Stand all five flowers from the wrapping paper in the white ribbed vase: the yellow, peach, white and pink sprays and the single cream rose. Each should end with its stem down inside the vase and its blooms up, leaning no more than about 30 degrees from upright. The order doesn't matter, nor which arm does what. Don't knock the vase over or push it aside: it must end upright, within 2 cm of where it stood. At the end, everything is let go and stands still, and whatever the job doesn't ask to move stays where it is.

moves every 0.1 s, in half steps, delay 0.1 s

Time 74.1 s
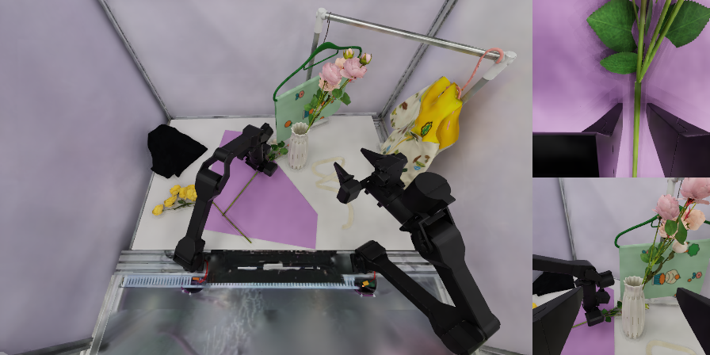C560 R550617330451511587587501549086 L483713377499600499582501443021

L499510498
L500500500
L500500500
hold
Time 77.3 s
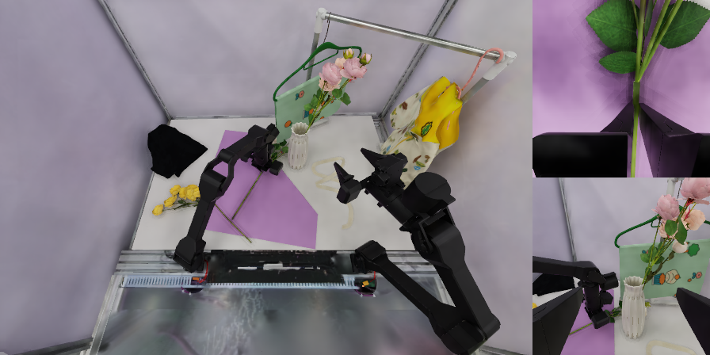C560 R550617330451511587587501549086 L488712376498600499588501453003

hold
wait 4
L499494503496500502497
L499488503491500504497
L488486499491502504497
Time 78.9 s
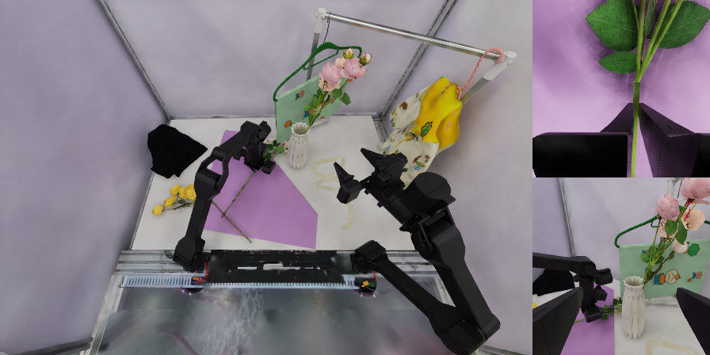C560 R550617330451511587587501549086 L479709374496600493587500450003

L479500497500502500497
L475498494500504500497
L473500490
L470500492500504500497
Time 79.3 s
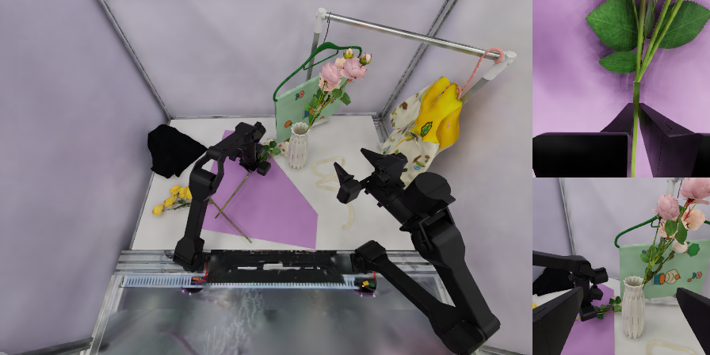C560 R550617330451511587587501549086 L474709373496600493586500449003

L472500491
L480500494
L481498493502502499497
L477498489500504500497
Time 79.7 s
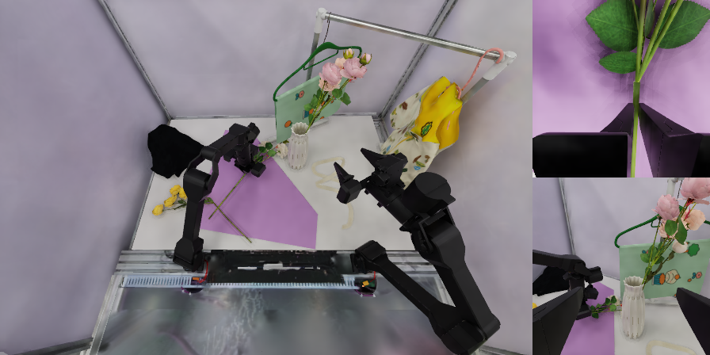C560 R550617330451511587587501549086 L469709372496600493585500447003

L473498488
L473500488500502500497
L474500488502504499497
L481500491
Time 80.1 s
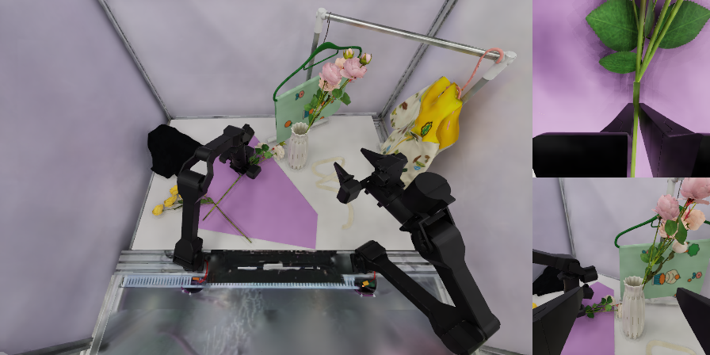C560 R550617330451511587587501549086 L464709369496600493584500445003

L482498489
L480498485
L476498482500502500497
L476498482
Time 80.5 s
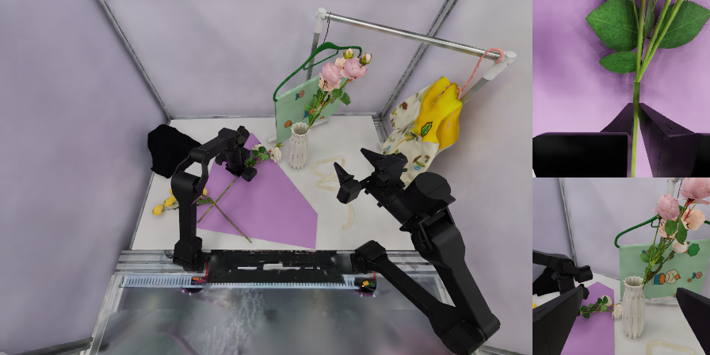C560 R550617330451511587587501549086 L460708366496600493583500444003

L476498482500504500497
L483498488
L487494486
L486492480
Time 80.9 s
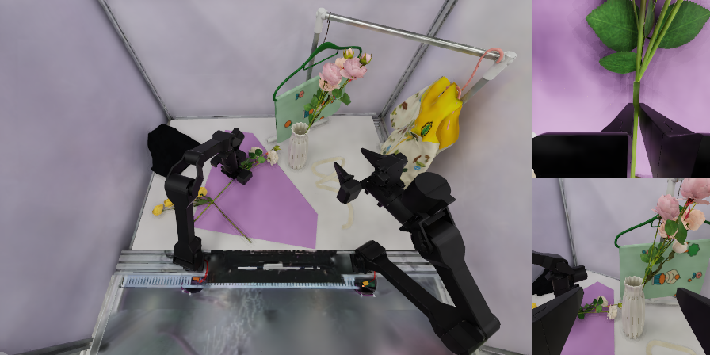C560 R550617330451511587587501549086 L456708363496600493582500443003

L485490476
L485492476500502500497
L485490476
L491492485
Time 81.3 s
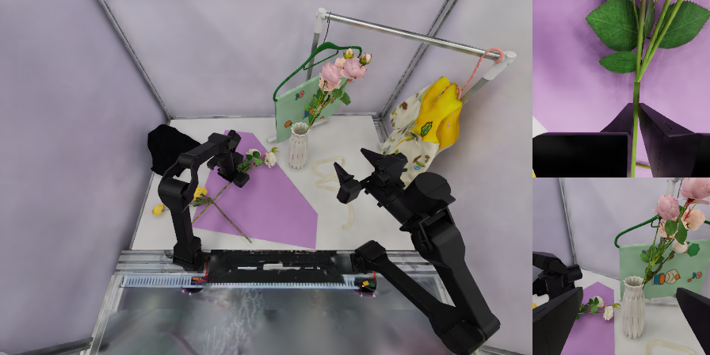C560 R550617330451511587587501549086 L453706359496600493582500442003

L492462493504500498497
L491430495505500496497
L488402492511500490497
L483394488516498486497
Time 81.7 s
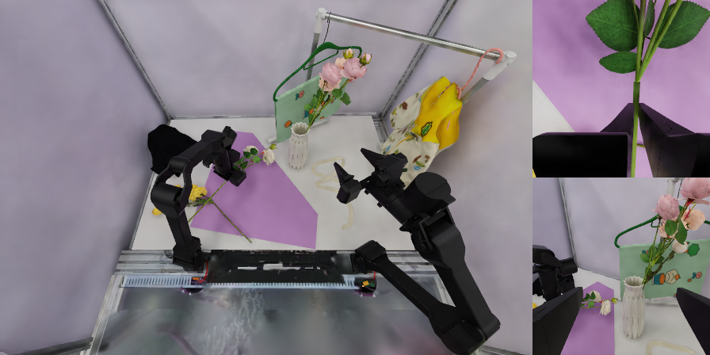C560 R550617330451511587587501549086 L451696357497600496581500442003

L491390491521498484497
L503388492525498482497
L523392498526500479497
L537394503526502479497
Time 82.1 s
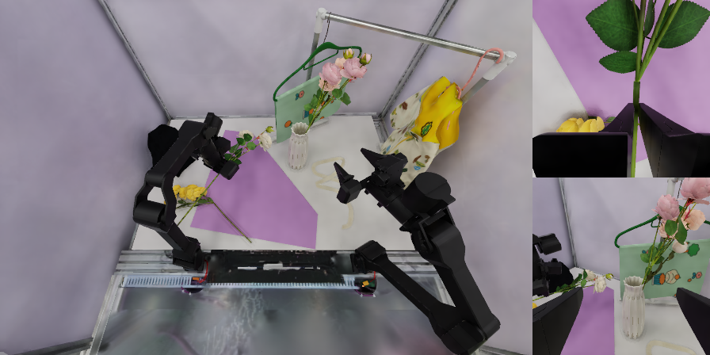C560 R550617330451511587587501549086 L450674356509599511582499443003

L550398508527502481497
L557402509527502481497
L561404509526502479497
L562406511526504479497
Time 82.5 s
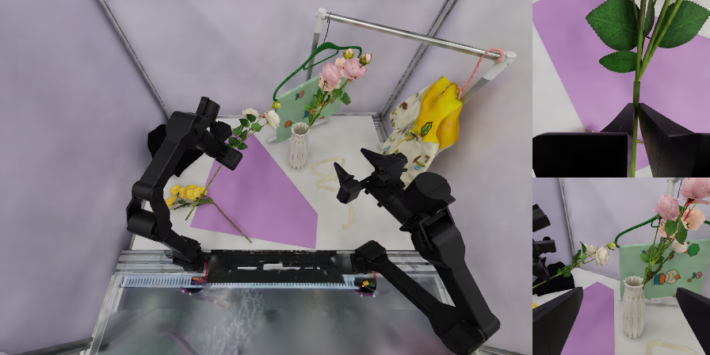C560 R550617330451511587587501549086 L460654357522593528581498441003

L563406513526504479497
L563406513527502481497
L563404513527502478497
L562406515529502478497
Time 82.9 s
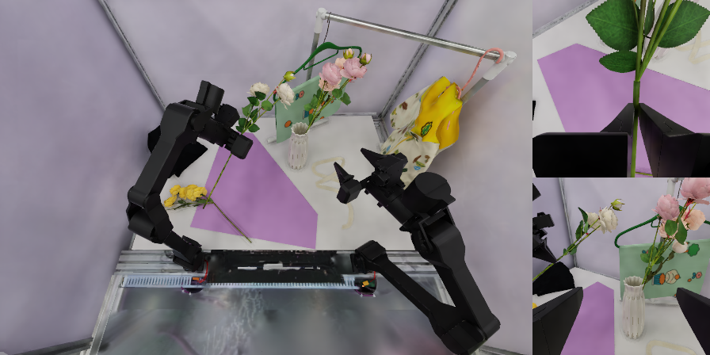C560 R550617330451511587587501549086 L473636360536583543579498439003

L563406517531502477497
L565406516531502477497
L562410515529502478497
L562412515531502477497
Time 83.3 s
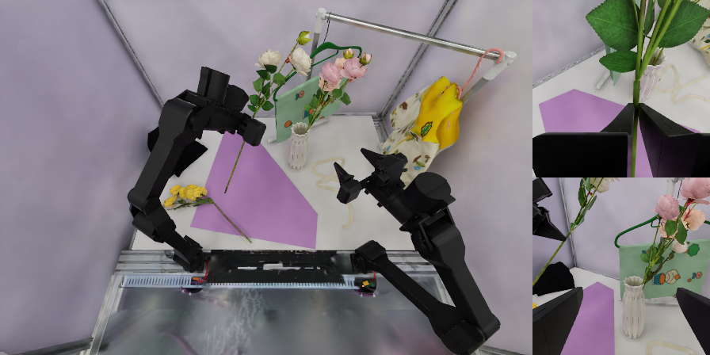C560 R550617330451511587587501549086 L487618363548565558578498437003

L560418516531502477497
L559422519531504477497
L556428520530504475497
L553432519530502475497
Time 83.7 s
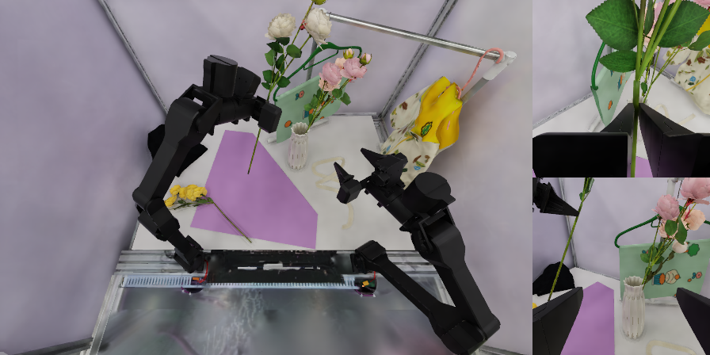C560 R550617330451511587587501549086 L499602367559543569576499435003

L549444521528502476497
L547446520528502476497
L541454521530502475497
L540458519530502475497
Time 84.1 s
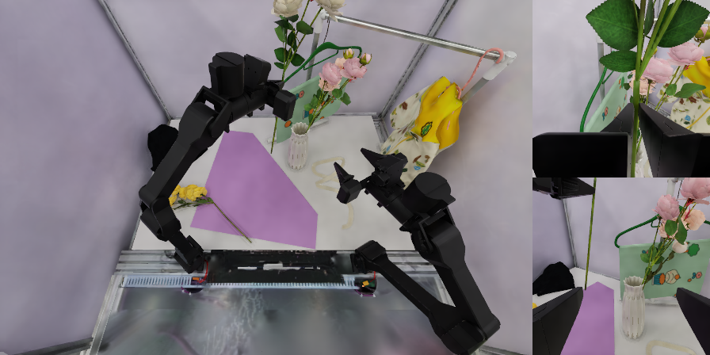C560 R550617330451511587587501549086 L509591372565517574575500434003

L533466520528500476497
L529470515528500474497
L519480509522502481497
L511490506515502489497
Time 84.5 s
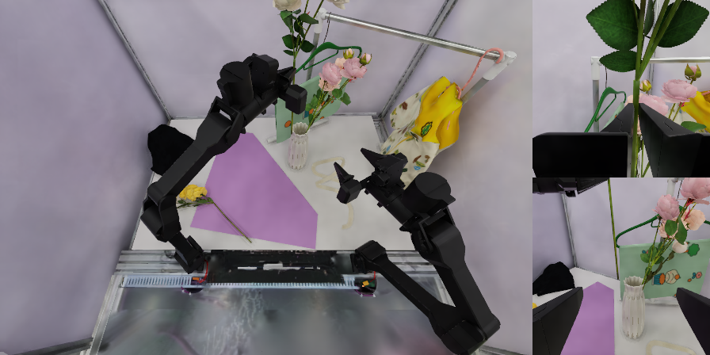C560 R550617330451511587587501549086 L516584375566492575575500434003

L506492504509500491497
L506494504507500492497
L506496504509500491497
L504496505509500491497
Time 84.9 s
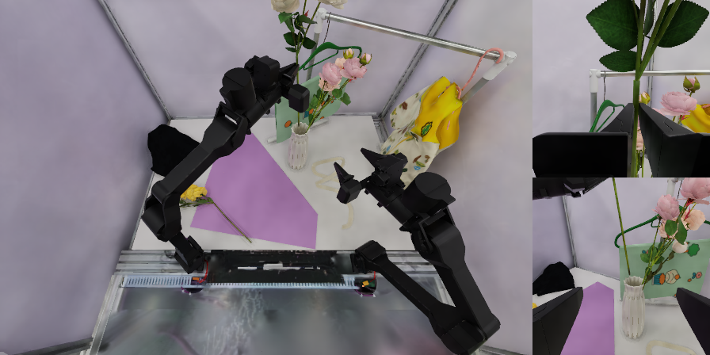C560 R550617330451511587587501549086 L518583376566482573575500433003

L504498505508500494497
L503498501505500496497
L500498500
hold
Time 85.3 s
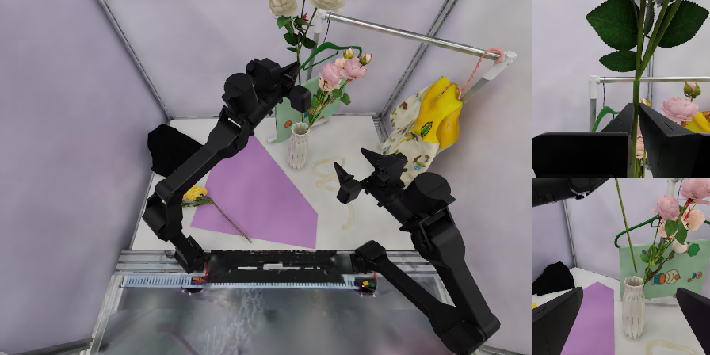C560 R550617330451511587587501549086 L519583377565476572575500433003

hold
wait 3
L498508501499500503497
L499518498496500506497
L499528498496500506497
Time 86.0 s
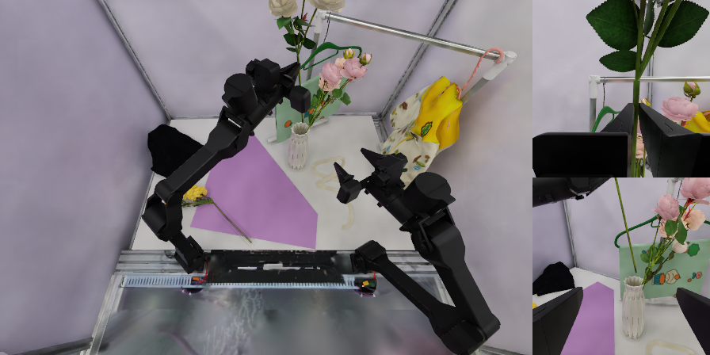C560 R550617330451511587587501549086 L518583377565477573575500433003

L501530497
L500530500
L500530500
L500530500
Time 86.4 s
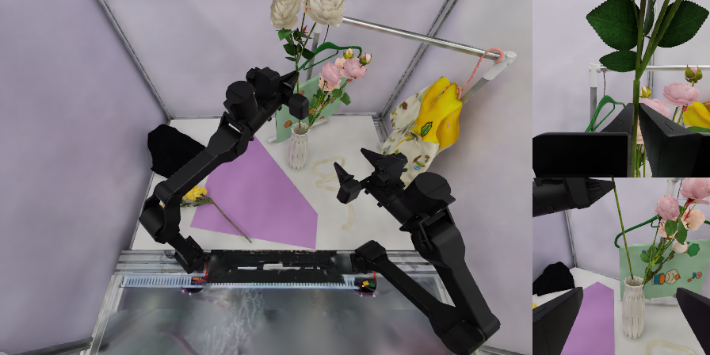C560 R550617330451511587587501549086 L518589377565479573575500434003

L500532500
L500530500
L502528504
L504528505
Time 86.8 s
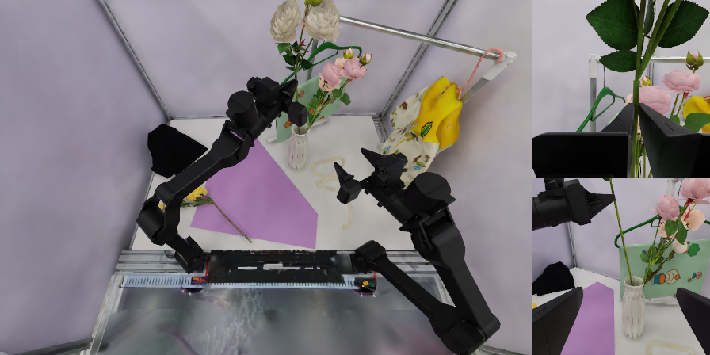C560 R550617330451511587587501549086 L518595377565479573575500434003

L505530506
L506530508498500501497
L505528506
L505530506
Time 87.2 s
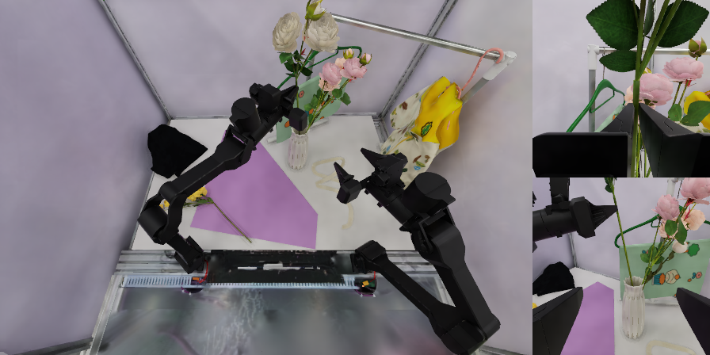C560 R550617330451511587587501549086 L519601378565480573575500433003

L505530506499500503497
L506530508
L509530509496500502497
L508530512495500503497
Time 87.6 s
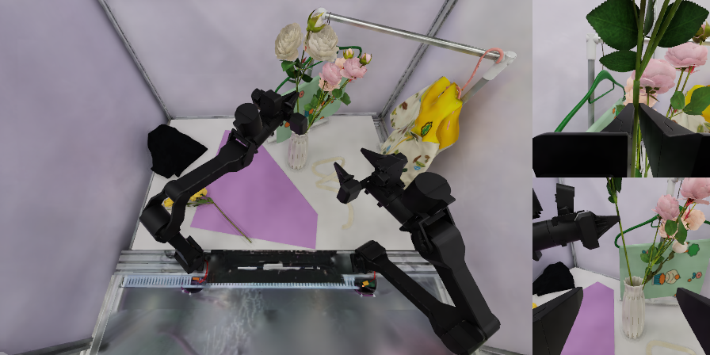C560 R550617330451511587587501549086 L520606379565481573575501433003

L509528509
L509530509497500503497
L509530509
L509530509497500503497
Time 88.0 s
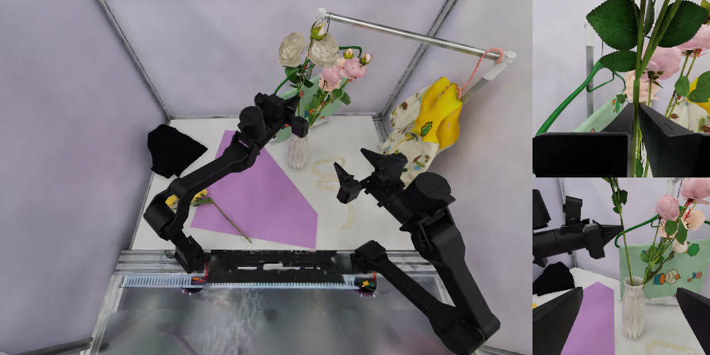C560 R550617330451511587587501549086 L522612381566484574575500433003

L509528509
L510528507497500503497
L508530507
L508530507497500503497
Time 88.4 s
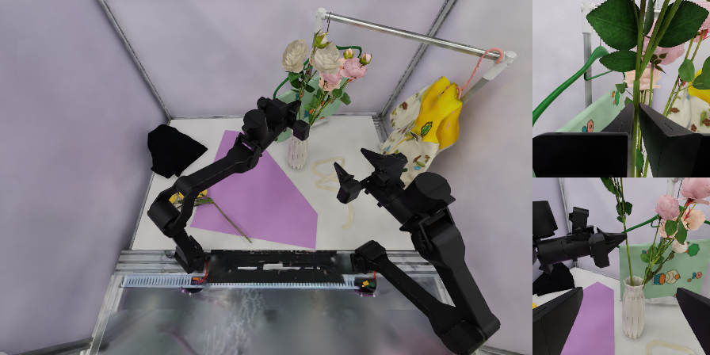C560 R550617330451511587587501549086 L523617382566486574575500433003

L510530507497500503497
L508530507496500506497
L510530507
L511530506498500505497
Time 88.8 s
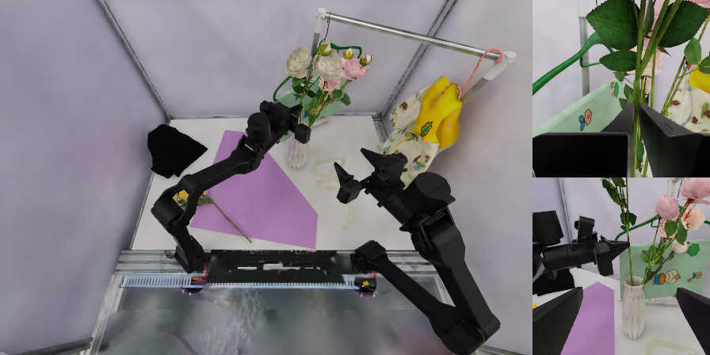C560 R550617330451511587587501549086 L525623384566489574574501433003

L513530505499500507497
L513528505499502507497
L513528505499502507497
L513526505499500507497
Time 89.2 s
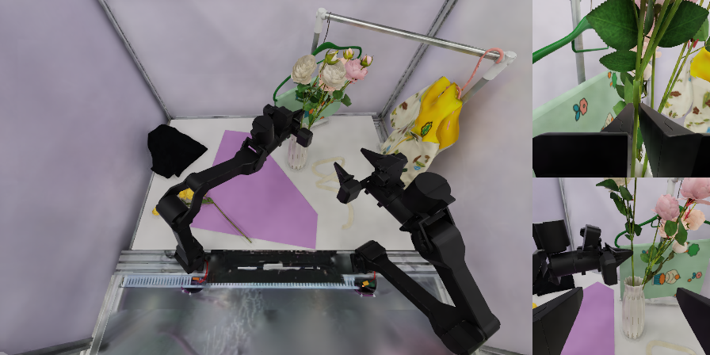C560 R550617330451511587587501549086 L527629385567493574574504433003

L515526504497500508497
L513526505499502507497
L508516503
L507514501500500504497
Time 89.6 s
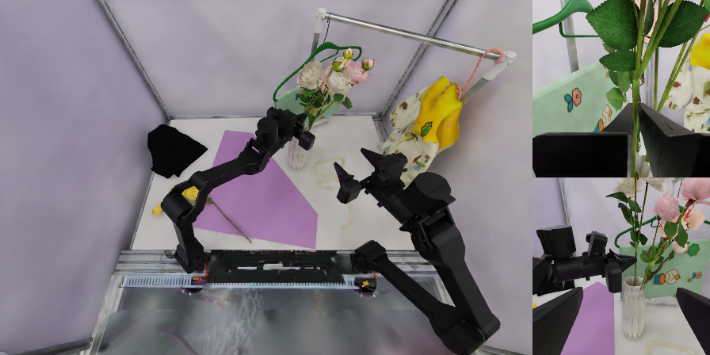C560 R550617330451511587587501549086 L530634385568497573573507432003

L508518503499500507497
L511520504500500509497
L510518502499502507497
L507516501498502505497
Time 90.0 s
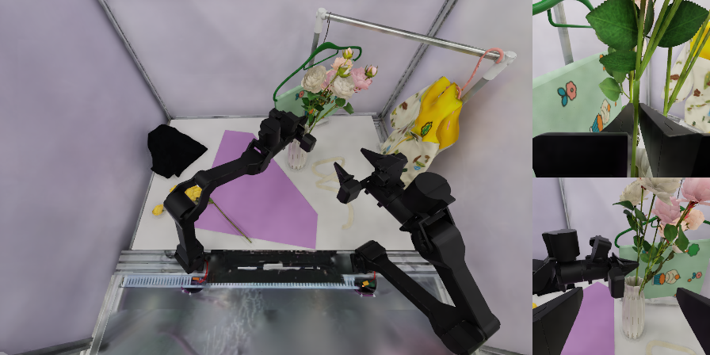C560 R550617330451511587587501549086 L532637386569500573572510432003

L507516501498502505497
L506514504
L505512502500500504497
L504512500
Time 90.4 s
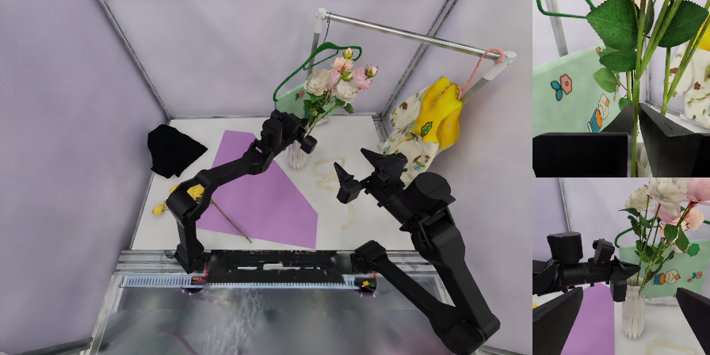C560 R550617330451511587587501549086 L533640386569503572571511431003

L504510500500500504497
L504510500
L505508502500500504497
L505508502
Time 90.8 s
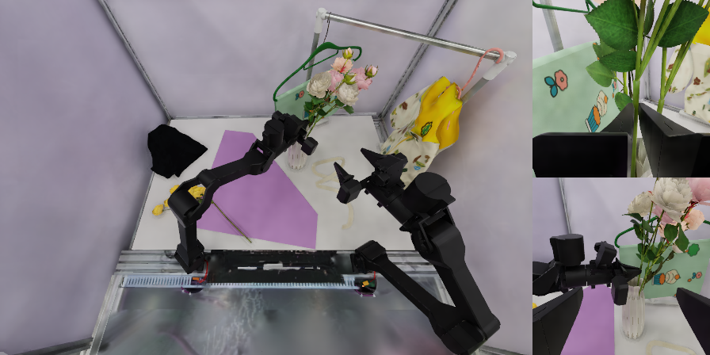C560 R550617330451511587587501549086 L534642386569505572571513431003

L503508501500500504497
L503508501
L503508501
L503510501500500504497
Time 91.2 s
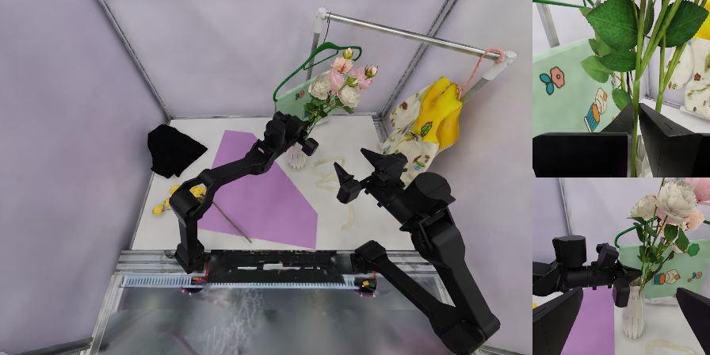C560 R550617330451511587587501549086 L535644386569507572570515430003

L503510501
L503510503
L503510501499500503497
L502506499
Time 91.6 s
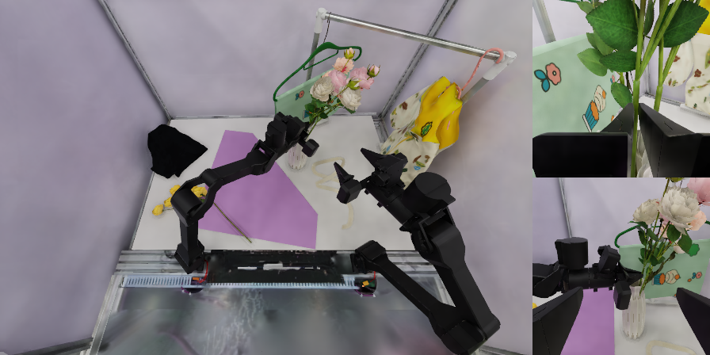C560 R550617330451511587587501549086 L535646386569508571570516430003

hold
hold
hold
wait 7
L499500503500500500535
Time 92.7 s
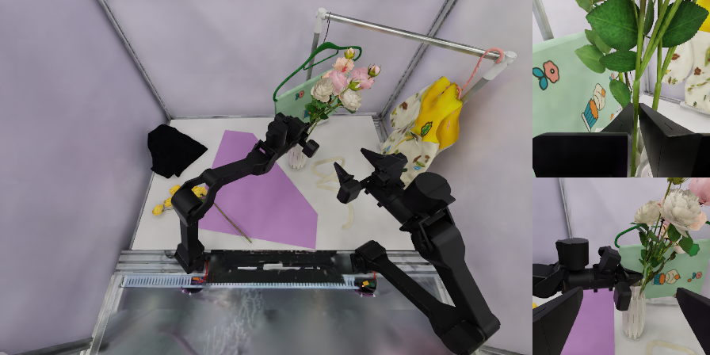C560 R550617330451511587587501549086 L535646386569509571570516430003

L500500500500502500535
L502500499500502500528
L502502499500500500506
hold
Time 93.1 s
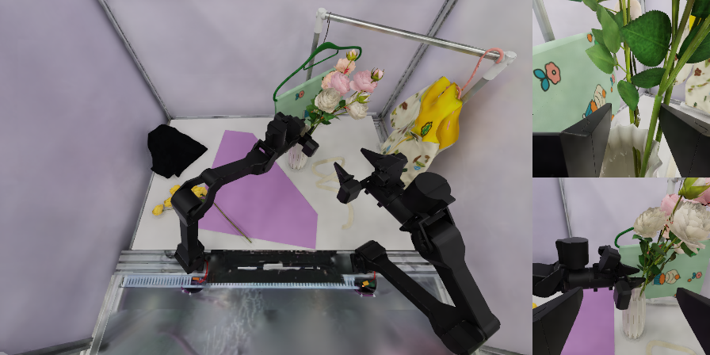C560 R550617330451511587587501549086 L535646386570509571570516430039

hold
hold
hold
hold
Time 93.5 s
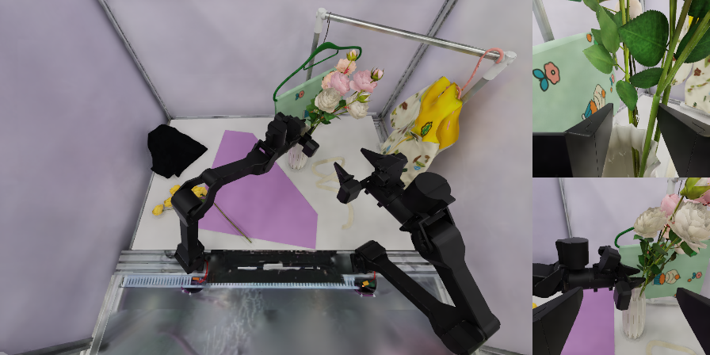C560 R550617330451511587587501549086 L535646386570509571570516430037

L493500494
L486500489
L483500482
L479498479
L484498485
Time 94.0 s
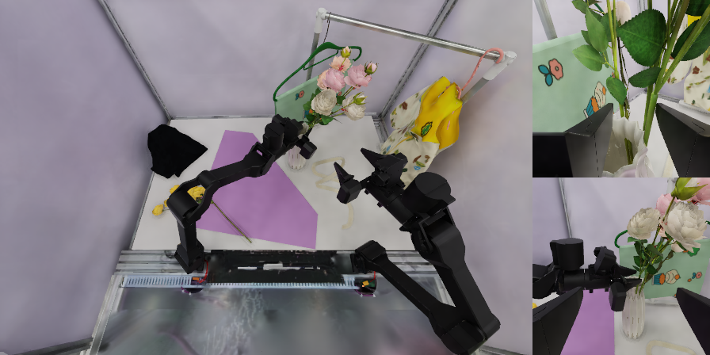C560 R550617330451511587587501549086 L533646384570509571570516430037

L478484477
L468470464
L451452446
L438446438
